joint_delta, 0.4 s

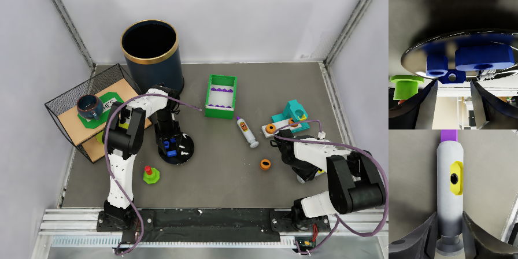R joints 11 82 32 -47 48 72, 170 -374 24, 6 -74 -67, -85 -39 36, 32. L joints -21 124 89 -71 10 -31, 272 155 30, -33 -7 -94, 20 -98 1, 47. Camera -157 31 965, 48 3 -87, 1 -100 -3

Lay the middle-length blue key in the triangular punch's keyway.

R500500500500500500468 L502504487517496500499
